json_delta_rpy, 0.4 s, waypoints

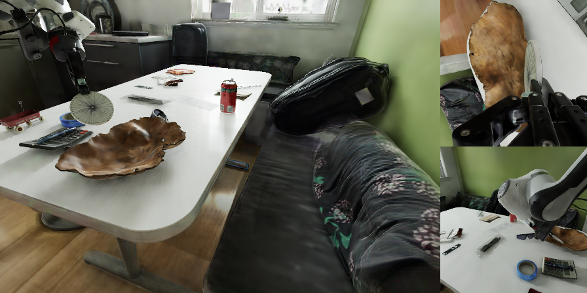R 470 151 145, -15 -70 -70, 13 69 -71, 8. Camera 267 -510 327, 66 55 -51, 65 -76 4

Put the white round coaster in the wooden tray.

{"arm": {"position": {"x": -1.0, "y": -168.2, "z": -16.4}, "rotation": {"roll": -1.6, "pitch": 0.0, "yaw": -19.4}, "grip": 0.00}}
